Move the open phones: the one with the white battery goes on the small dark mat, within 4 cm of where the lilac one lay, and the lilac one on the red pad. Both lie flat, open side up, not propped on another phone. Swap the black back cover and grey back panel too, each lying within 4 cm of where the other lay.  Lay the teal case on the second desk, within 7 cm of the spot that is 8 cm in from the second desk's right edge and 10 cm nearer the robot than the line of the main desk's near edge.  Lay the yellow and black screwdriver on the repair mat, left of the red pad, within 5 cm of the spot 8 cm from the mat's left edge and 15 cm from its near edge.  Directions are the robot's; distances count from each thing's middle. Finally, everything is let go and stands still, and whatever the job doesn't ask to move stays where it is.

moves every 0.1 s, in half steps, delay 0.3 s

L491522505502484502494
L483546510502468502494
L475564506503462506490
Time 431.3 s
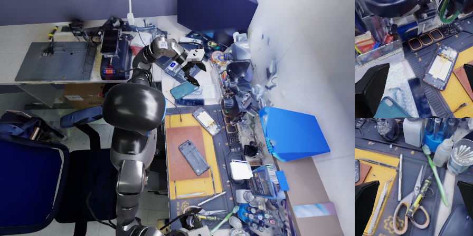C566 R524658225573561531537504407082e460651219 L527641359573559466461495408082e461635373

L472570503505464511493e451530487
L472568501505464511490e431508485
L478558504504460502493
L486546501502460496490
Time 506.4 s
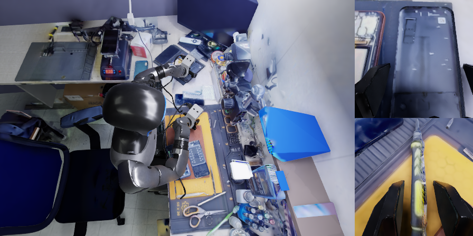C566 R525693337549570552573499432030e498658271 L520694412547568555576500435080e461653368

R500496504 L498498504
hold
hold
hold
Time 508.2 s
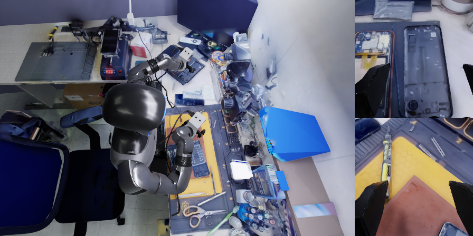C566 R525680320551568553572500431069e499659255 L518678409553567552570501429081e453646369

R495488447504500500506 L485468472503520492500
R498490438504502500506 L477468469503522492500
R500490418 L465466464505526494500
R497488447502502500500 L479472474505520494500
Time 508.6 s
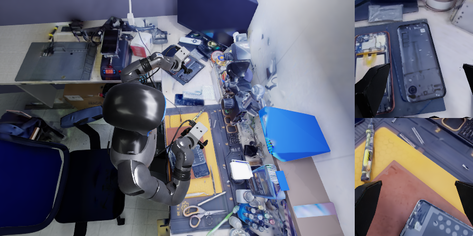C566 R526678308553567552570500429079e496659245 L514673403561565545559500419081e446643367

R498488445 L491482489504510496500
R499490436504502500500 L498494500
R503490416 L494500503
R504488446 L494502503
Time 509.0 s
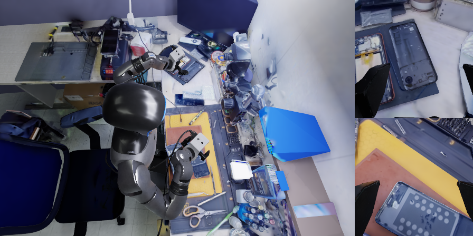C566 R527676297555566552569500427081e492656234 L510668398569562538548500413081e440642365

R508484444502504496500e460482462 L494502503
R505486434502506498500 L494502503
R507488412500508496500 L496502502
R508486439
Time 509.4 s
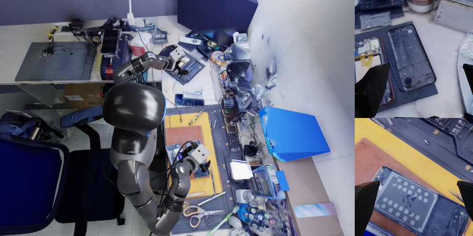C566 R527675284555565552568502426081e483652224 L510668398569562538549500413081e440642365

R510482441501504494500
R509482431
R509486416498506496500
R513484437501504494500
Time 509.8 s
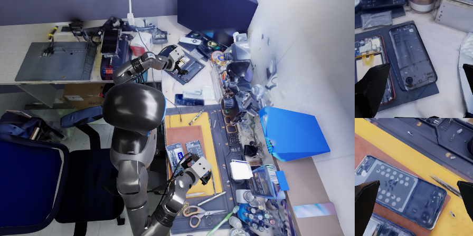C566 R527673274556564552566503425081e475648218 L509668398568562538549500413081e440642365

R514484445501504494500
R511488449
R507492448
R508490457498504496500
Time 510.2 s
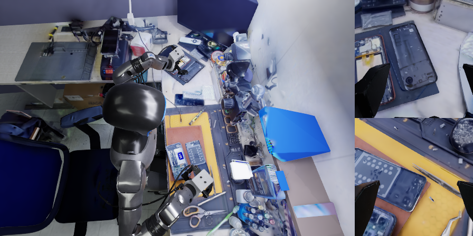C566 R528672263558563552565503424081e467642215 L509668398568562538549500413081e440642365

R506492462
R505494466
R505496470
R503498472
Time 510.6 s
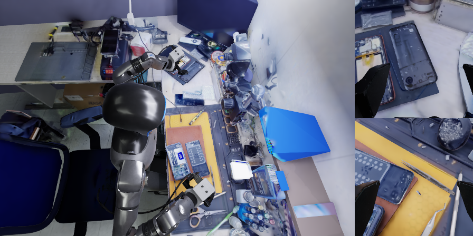C566 R528670256560562551563503423081e463640214 L509668398568562538549500413081e440642365

R503498472
R503498472
R502498476496504502500
R500500484
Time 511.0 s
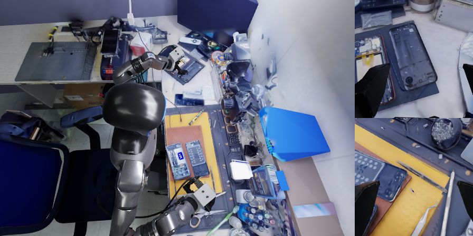C566 R529670254560561552563503423081e461639214 L509668398568562538549500413081e440642365

R499502488
R499504490
R499502490
R499504490
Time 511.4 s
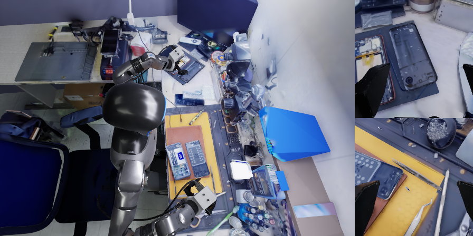C566 R529669252561561551563502422081e461638214 L509668398568562538549500413081e440642365

R499502492
R498502496
hold
hold
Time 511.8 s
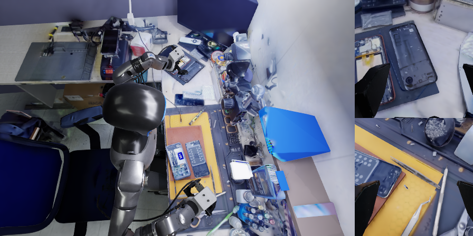C566 R529670251561562550562502422081e461638213 L509668398568562538549500413081e440642365

hold
hold
hold
hold
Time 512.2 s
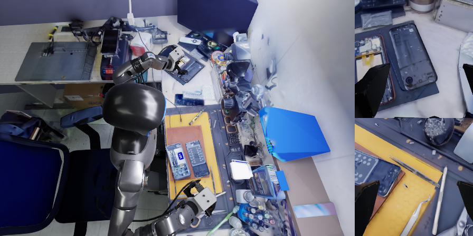C566 R529670251560563549562502422081e460638213 L509668398568562538549500413081e440642365

hold
hold
hold
hold
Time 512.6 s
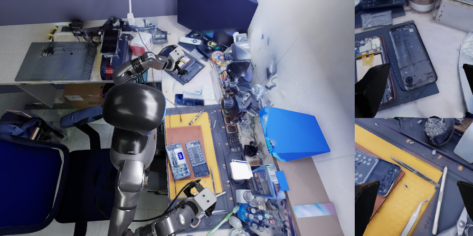C566 R529670251560563549562502422081e460638213 L509668398568562538549500413081e440642365

hold
hold
hold
hold
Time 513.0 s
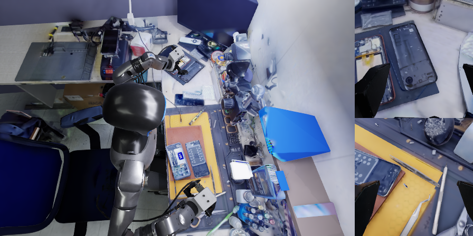C566 R529670251560563549562502422081e460638213 L509668398568562538549500413081e440642365

done
